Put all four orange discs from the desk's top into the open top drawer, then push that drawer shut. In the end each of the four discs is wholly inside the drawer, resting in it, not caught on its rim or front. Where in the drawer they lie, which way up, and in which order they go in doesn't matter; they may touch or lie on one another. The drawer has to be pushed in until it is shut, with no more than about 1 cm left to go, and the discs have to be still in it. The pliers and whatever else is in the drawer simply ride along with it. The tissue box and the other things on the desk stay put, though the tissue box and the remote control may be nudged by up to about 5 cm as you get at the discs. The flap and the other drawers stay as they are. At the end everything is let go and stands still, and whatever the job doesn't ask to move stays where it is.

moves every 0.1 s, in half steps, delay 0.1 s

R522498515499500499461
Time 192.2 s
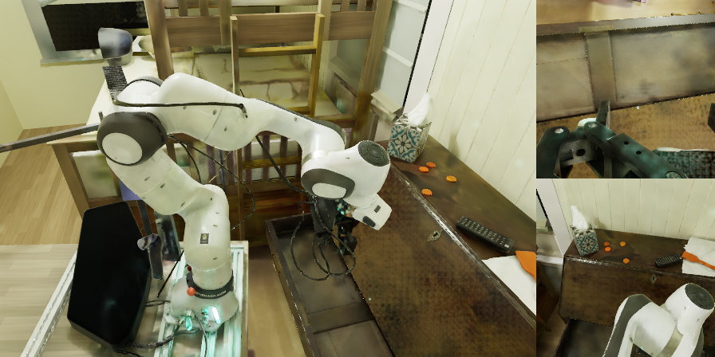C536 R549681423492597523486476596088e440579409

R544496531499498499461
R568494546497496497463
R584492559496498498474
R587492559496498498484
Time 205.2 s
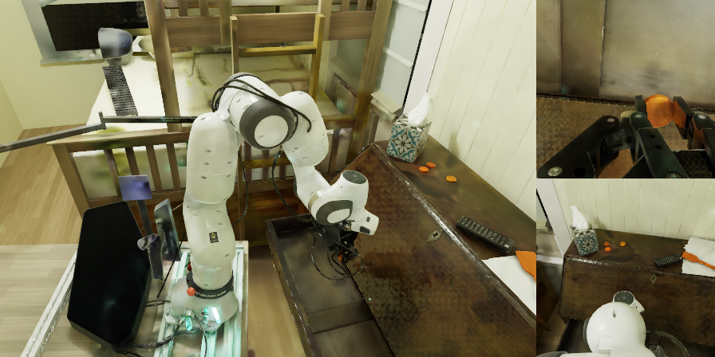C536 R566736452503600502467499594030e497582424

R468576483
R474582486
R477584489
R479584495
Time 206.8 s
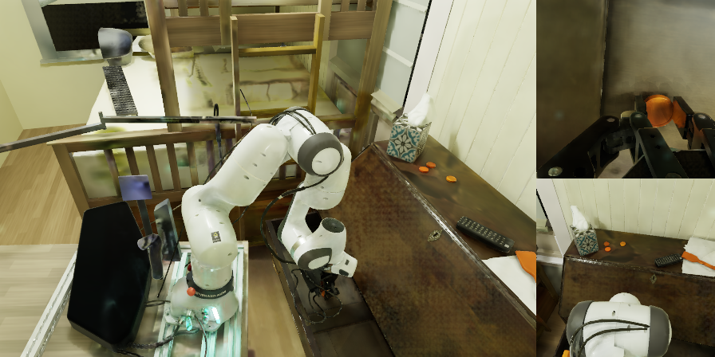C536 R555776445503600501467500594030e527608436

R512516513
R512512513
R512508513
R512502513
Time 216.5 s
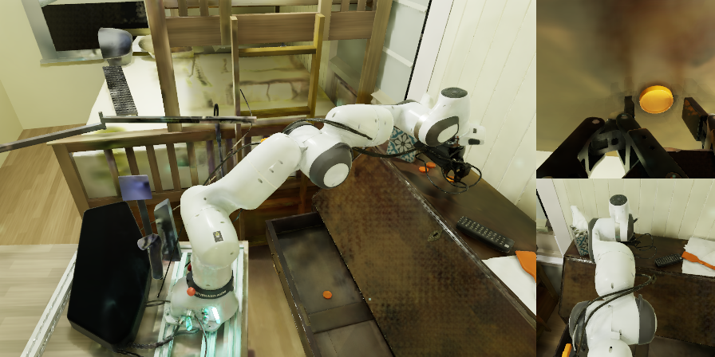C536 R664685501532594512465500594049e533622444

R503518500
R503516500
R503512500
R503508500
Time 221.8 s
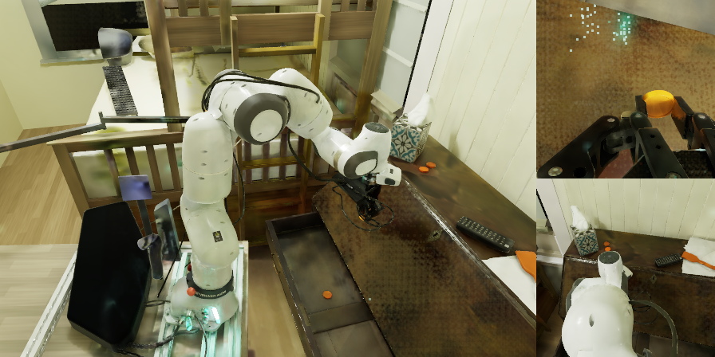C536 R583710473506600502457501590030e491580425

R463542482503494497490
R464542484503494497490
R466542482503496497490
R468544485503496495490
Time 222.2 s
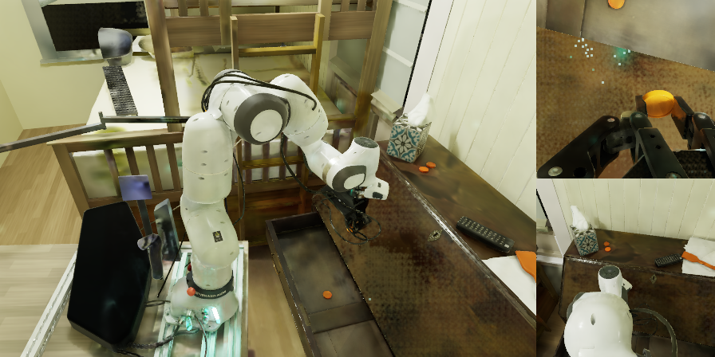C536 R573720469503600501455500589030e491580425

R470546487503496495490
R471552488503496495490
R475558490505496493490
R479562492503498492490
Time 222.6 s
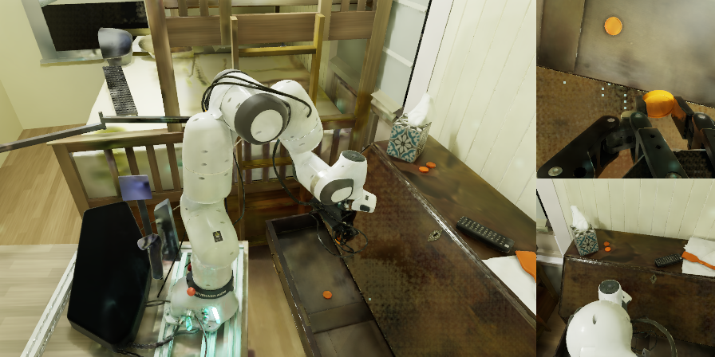C536 R565728465501600501455500589030e492580426

R485568492503498492490
R489574494503498492490
R495576494503498492490
R502580496503500492490
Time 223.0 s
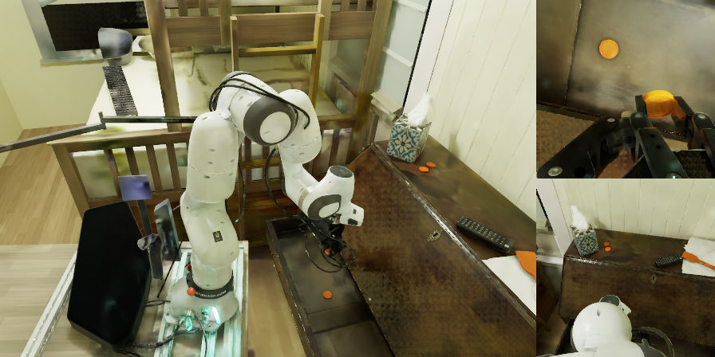C536 R555741462501600502453499588030e498583428

R507584499502502490490
R511586501500502492490
R515592502500502492490
R521596505502500493490
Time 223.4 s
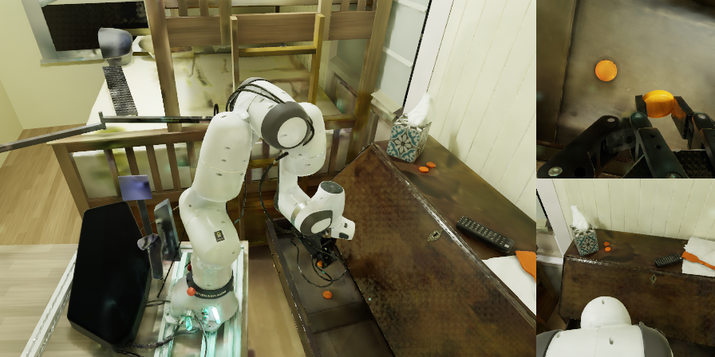C536 R551752460501600501453499589030e506588433

R527592506503500492490
R536572511503500492490
R543562512502502490490
R549554516502500490490
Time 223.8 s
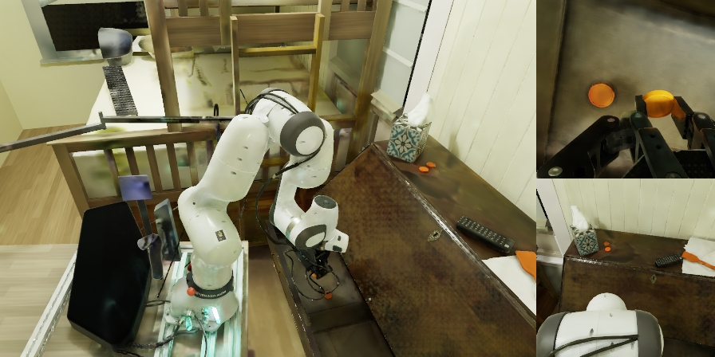C536 R547765458501600502454499589030e515597439

R547548517502500490490
R547544517502500490490
R546540515503502492490
R547534514503502492490
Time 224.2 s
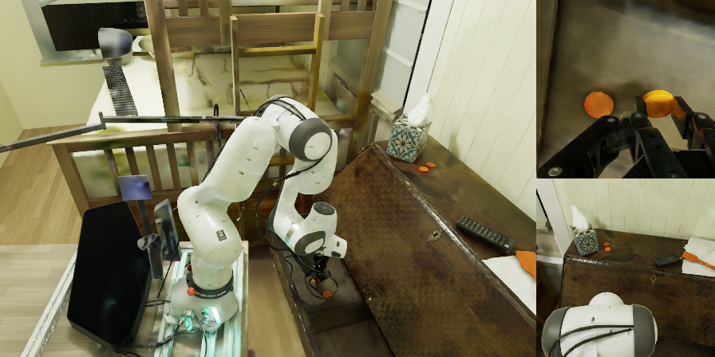C536 R547770458501600501453499588030e520602442

R547530514503502492490
R547526514502500490490
R547526514502500490490
R547524514502500490490
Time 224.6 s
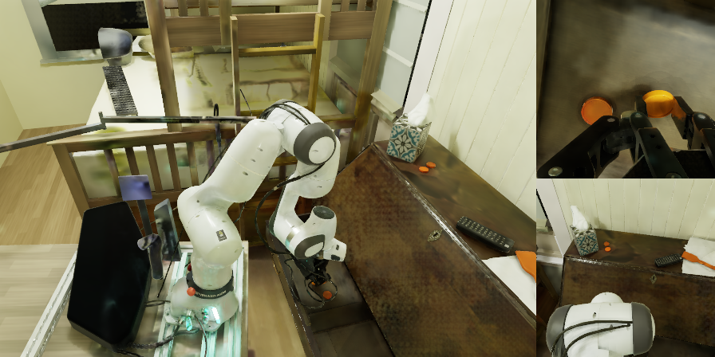C536 R547774458501600501453499589030e522606443

R546518515503500492490
R546512515503500492490
R546508515503502492490
R545506514502502490490
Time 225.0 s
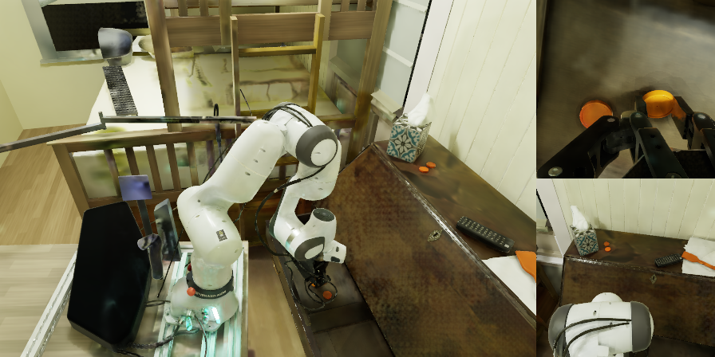C536 R548776458501600501453499588030e524608444

R545504514502500490490
R536506511502500493490
R524506508
R511504503
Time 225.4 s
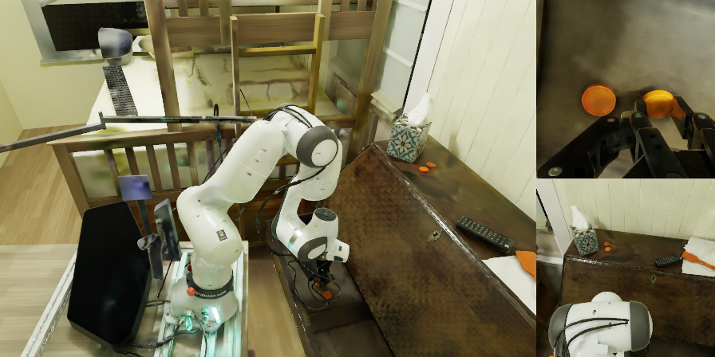C536 R553777460504600502454500589030e524609445

R504502502
hold
hold
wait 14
R499498499500500500519
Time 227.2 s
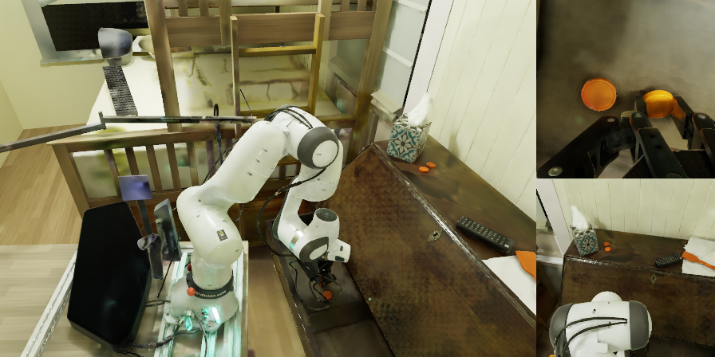C536 R553777460505600502454500589030e524610445

R499498499500500500519
R499498499500500500519
R499498499500500500511
hold
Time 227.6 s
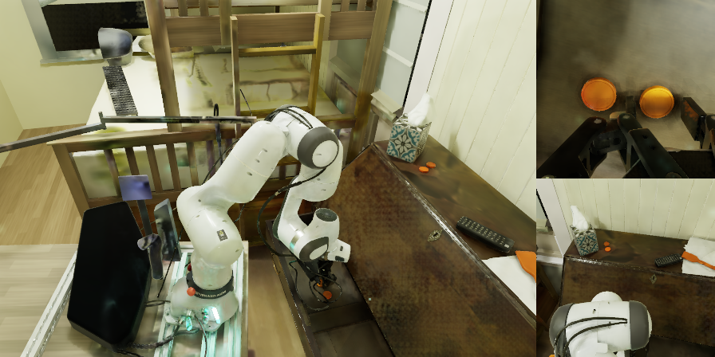C536 R553777460505600502454500589049e524610445

hold
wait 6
R501468501
R501440504
R504400507
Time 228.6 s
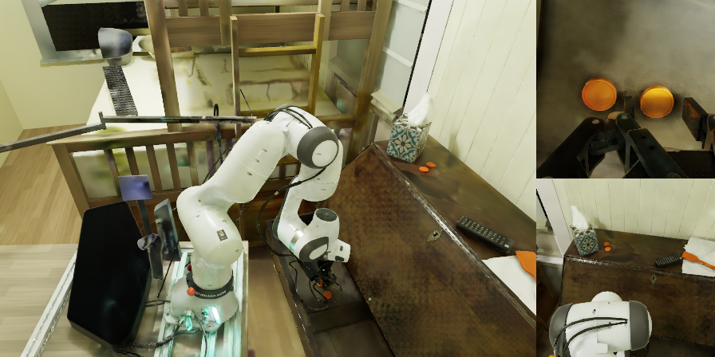C536 R554775461506600503454500589049e522607444

R504368510
R509350516
R511340522
R520342525
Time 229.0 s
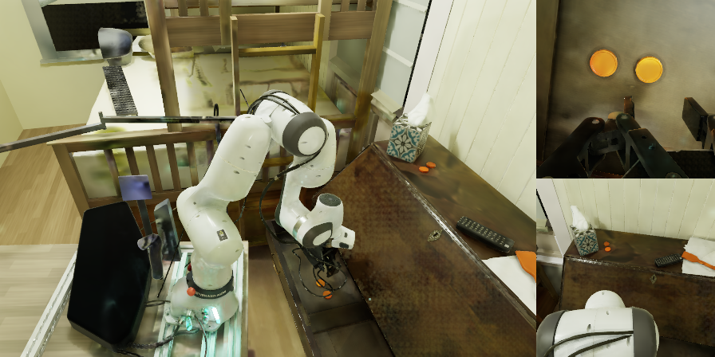C536 R557757463506600503454500589049e511594438

R527348527
R538358531500498503500
R547368538500496503500
R564378548501488501500
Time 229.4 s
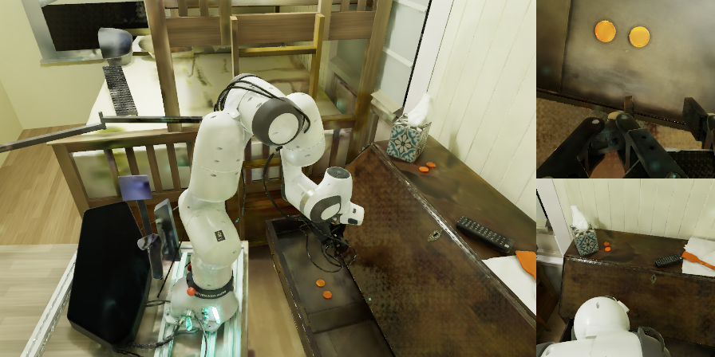C536 R563736468507600503454501589049e497583429

R575386554504480502500
R583392560506474500500
R586398563506472500500
R587400565506468500500
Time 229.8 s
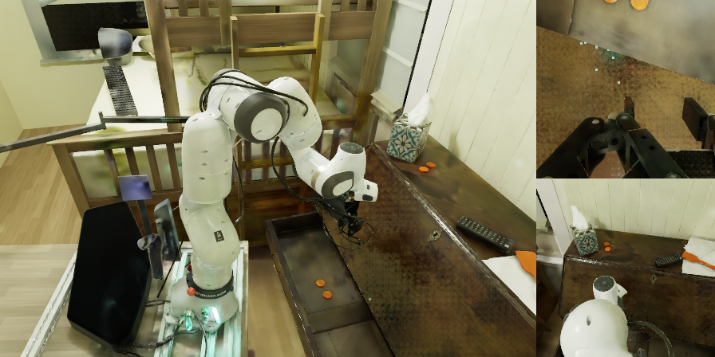C536 R575718475510599505446501584049e490580426

R587402567508466500500
R588402569508464500500
R589402570508462500500
R591402572508462500500
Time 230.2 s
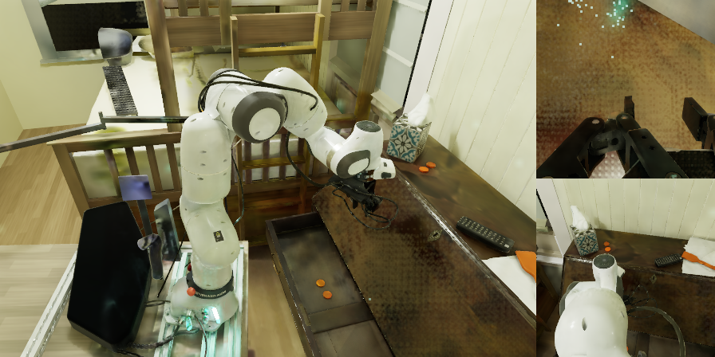C536 R587702483512599509433501574049e490580426

R592406576510462499500
R600416579510462499500
R606426583510462502500
R605444578508464503500
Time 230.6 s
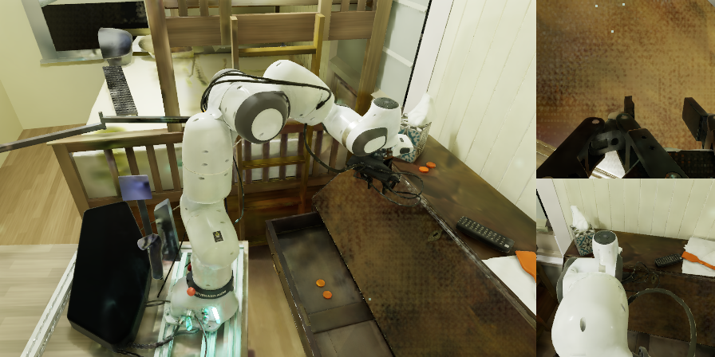C536 R598688490515598514423502564049e492581427

R602460575508468503500
R596472572508472503500
R596482572510476505500
R596486572510476505500
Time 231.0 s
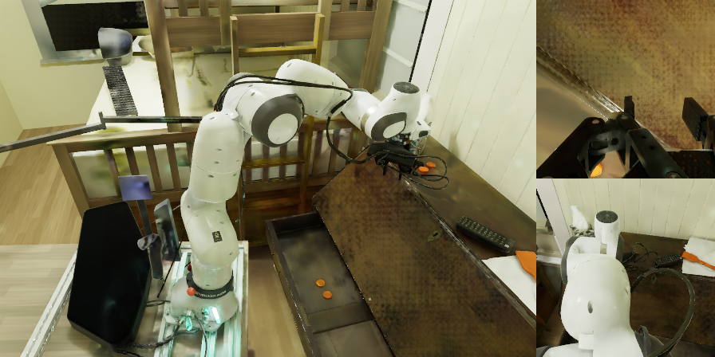C536 R611679497515597517415503553049e500585430

R599488572510478505500
R602494572508480506500
R604500571508484506500
R601504568507486505500
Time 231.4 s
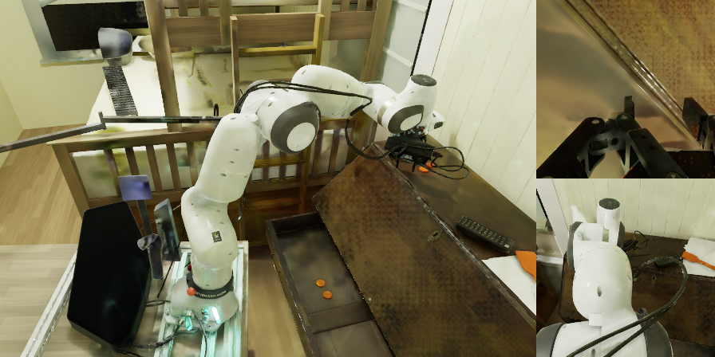C536 R623675503514597520412503547049e510591434

R580510557507488505500
R571512549505490503500
R561514545504490504500
R556512541504492504500
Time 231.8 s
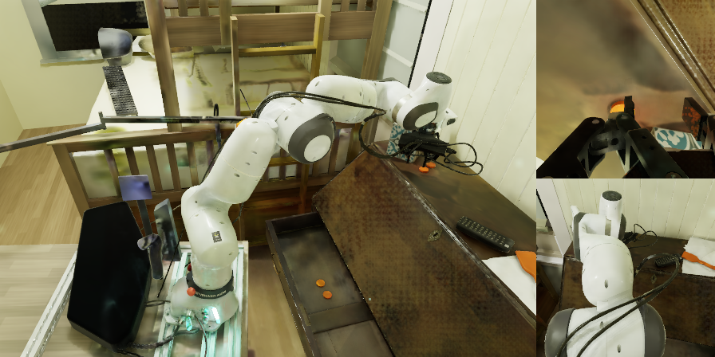C536 R634675509513597522411502545049e520601438

R552512540503492503500
R546512534503492503500
R541512531501492501500
R535512528501494501500
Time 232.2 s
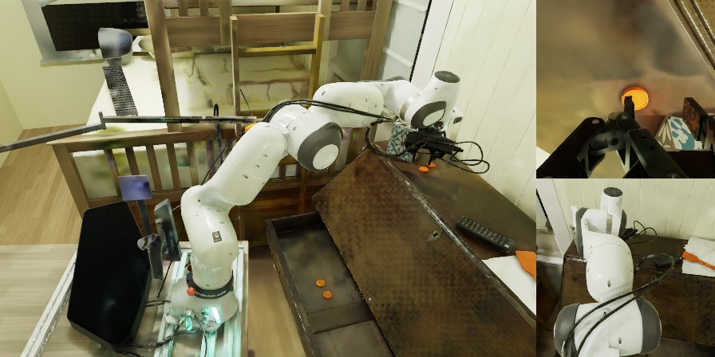C536 R639675512512597523410501544049e524607440

R532512527501494501500
R531514526501494501500
R528514523500494503500
R523514520500494503500
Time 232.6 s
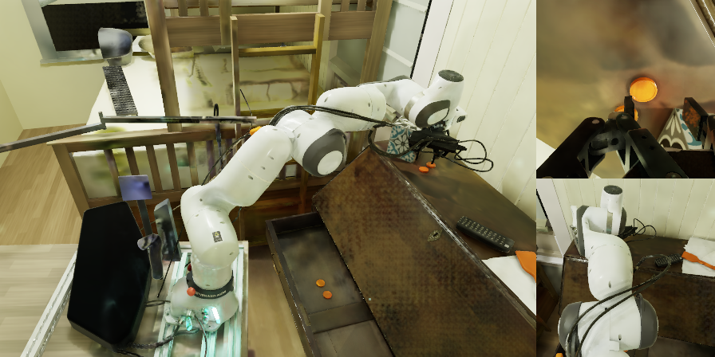C536 R642675514512597523410501544049e528612442

R519514518
R513514515
R511512512
R508512512
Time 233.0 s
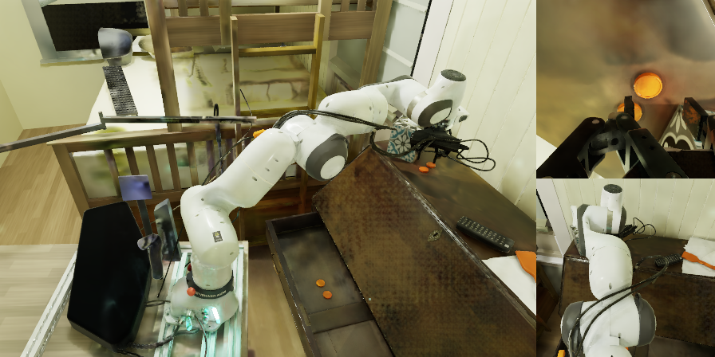C536 R644675515512597523410501543049e530616444

R506512510
R509508510
R511498509
R511488506
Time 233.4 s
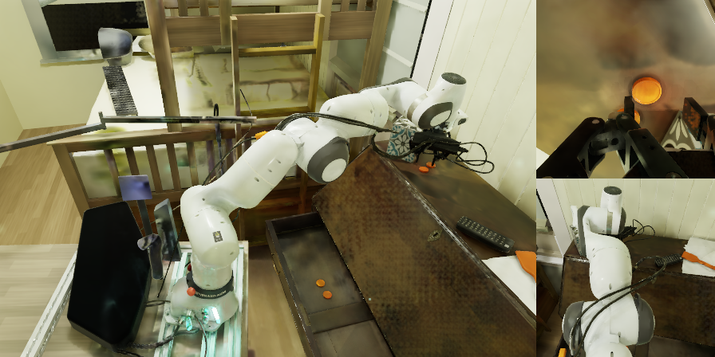C536 R644679516510597522409500542049e531619444

R508482503
R504486502
R500492500
hold
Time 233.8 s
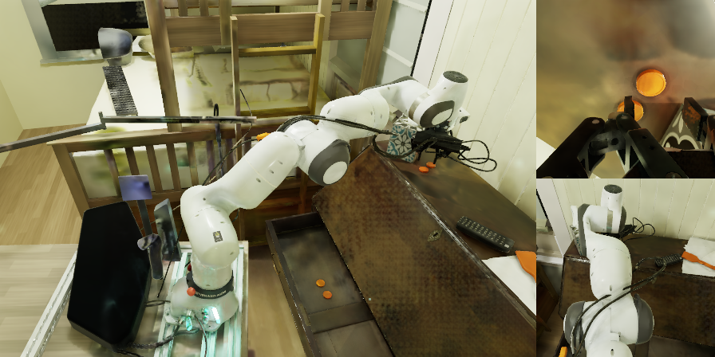C536 R645676516511597523409500542049e531620445

R499504499
R497504497
R497502497
hold
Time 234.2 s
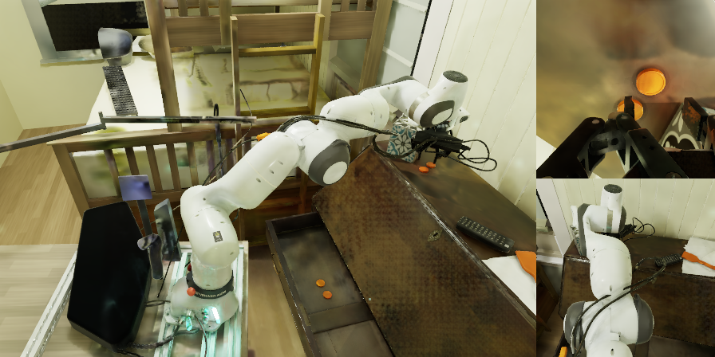C536 R645677516511597523409500542049e531620445

hold
hold
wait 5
R499514499
R501528499
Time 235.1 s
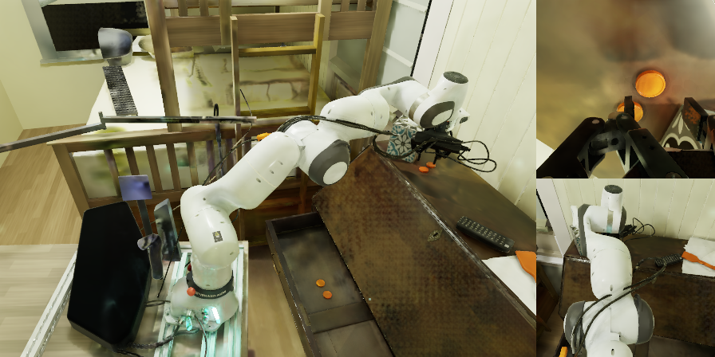C536 R645677516510597523409500541049e532620445

R501536499
R503534500
R503528500
R503520500
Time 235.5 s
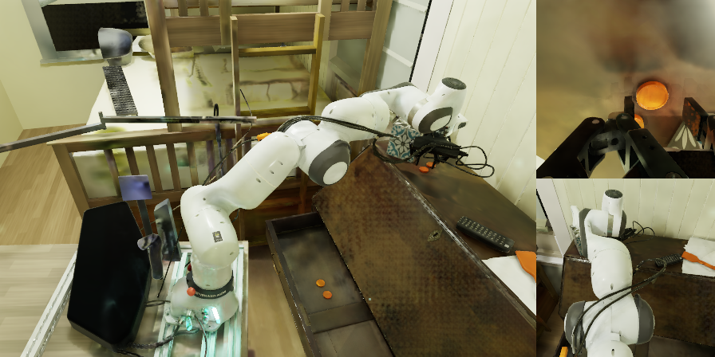C536 R645683516510597523409499541049e532620444

R504518502
R506516500
R506510500
R506510500
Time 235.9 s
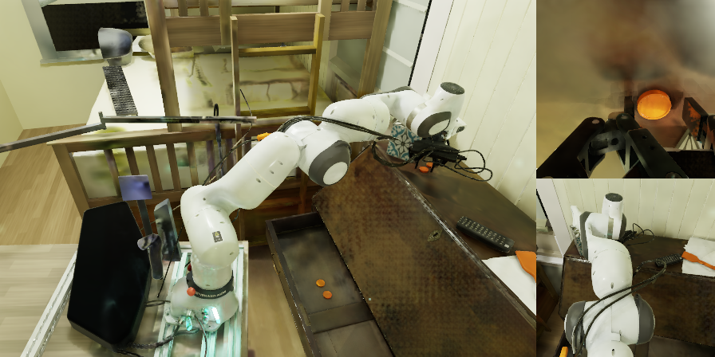C536 R644686516510597522409499541049e532620444

R506512500
R504510502
R504506502
R504504502
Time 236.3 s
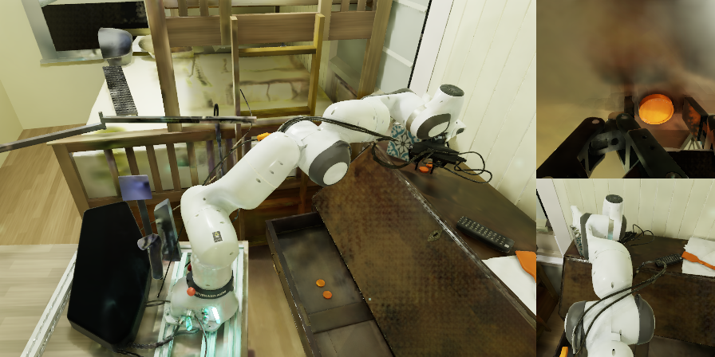C536 R645687515510597523409500541049e532620444

R504504502
R504504502
R504504502
R503504500
R501504501
R500504500
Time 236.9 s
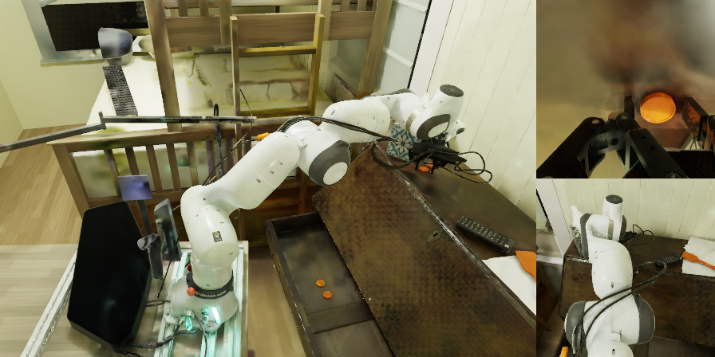C536 R645687516511597523409500541049e532620444

R500504500
R500504500501500501460
R500506500501500501460
R497506500501500501460
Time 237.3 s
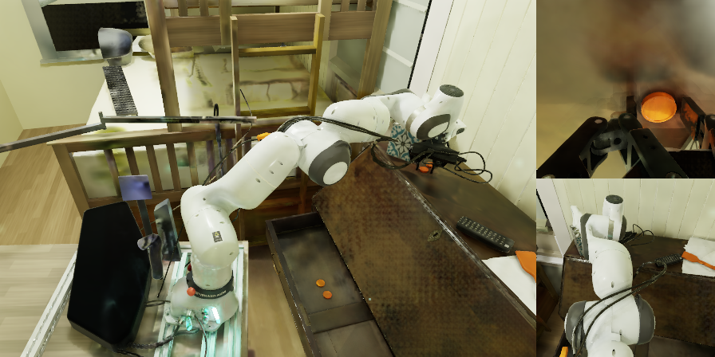C536 R646687516511597523409501542036e532620444

R496508501501500501465
R496510501501500501471
R496510501501500501471
R496510501500500503471
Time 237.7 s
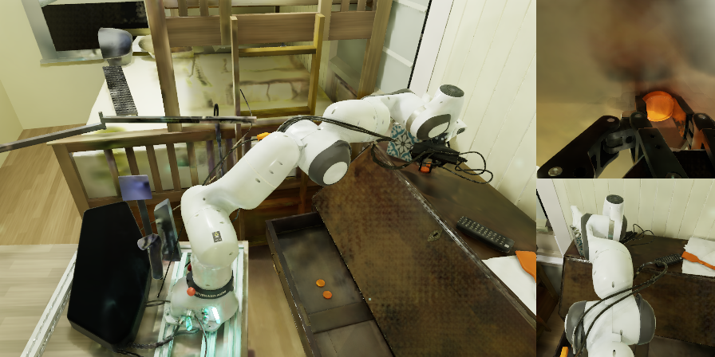C536 R646687515512596524409501542030e531619444

R496510501
R496510501
R496510501
R493482501
R492454500
R460432488
R428412476500504503490
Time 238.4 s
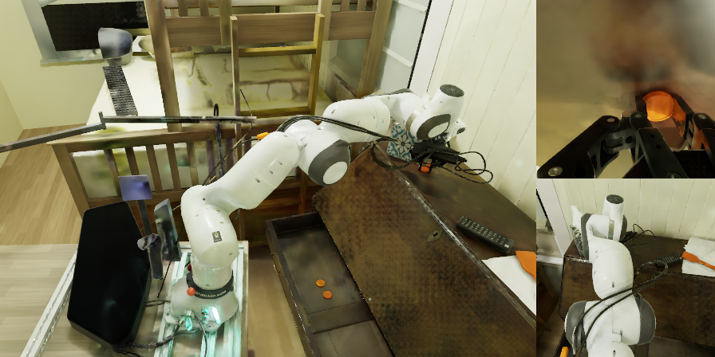C536 R645686515512596524409501542030e531618443

R403422466498506504490
R389440460498510504490
R385462458498514504490
R385484458500518506490
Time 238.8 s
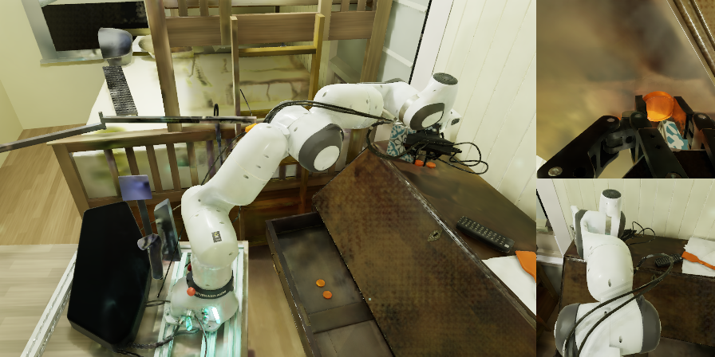C536 R635677512511597522409501542030e523605440

R386496457500520506490
R392500457500520506490
R398508457498522504490
R403512458498524504490
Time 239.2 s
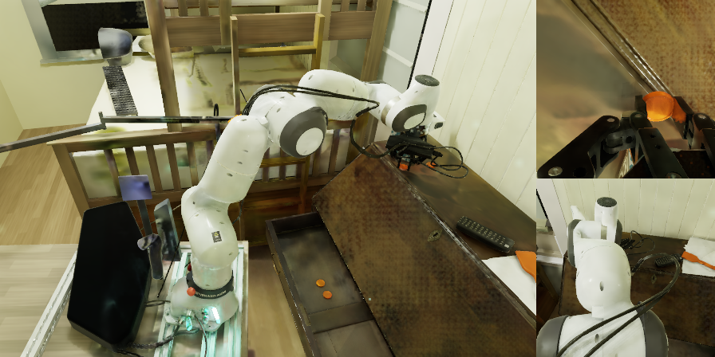C536 R621679507510598519412500547030e512593435

R410516462500524503490
R414522464499524501490
R418528468499524501490
R424530469497524503490
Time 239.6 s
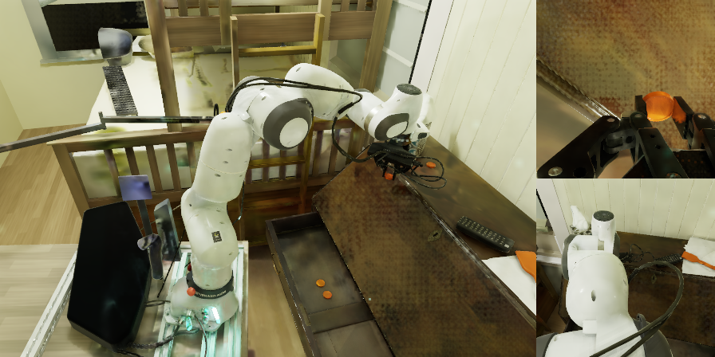C536 R607685501508598516416499554030e503587432

R430536469497524503490
R435538469496526501490
R442538471497526500490
R445540471496524498490
